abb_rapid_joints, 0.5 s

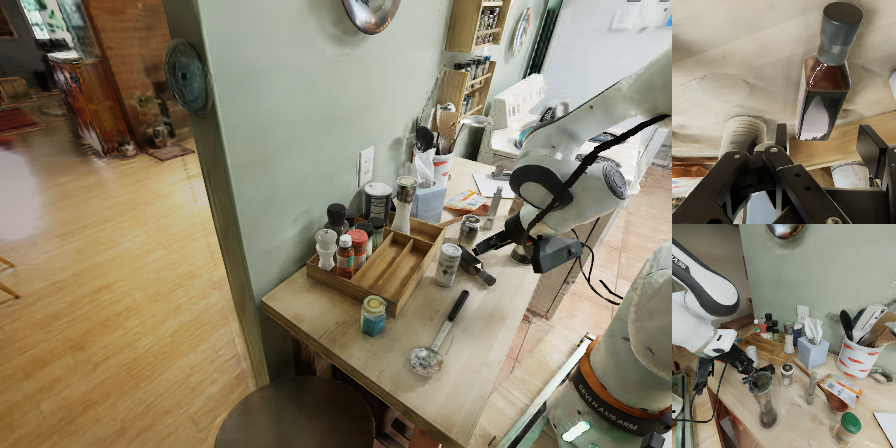R joints 10 -19 -27 -161 136 183 -147, 347 -148 88, 54 -8 -84, 16 99 0, 56. Camera 37 566 629, 66 -49 -57, -59 -81 0
MoveAbsJ [9.9,-18.9,-27.4,-160.6,136.0,182.8,-147.2], vmax, fine, tool0;
g_MoveTo 55.7;

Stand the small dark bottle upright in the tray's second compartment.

MoveAbsJ [4.2,-3.1,-20.3,-155.7,147.7,175.0,-153.4], vmax, fine, tool0;
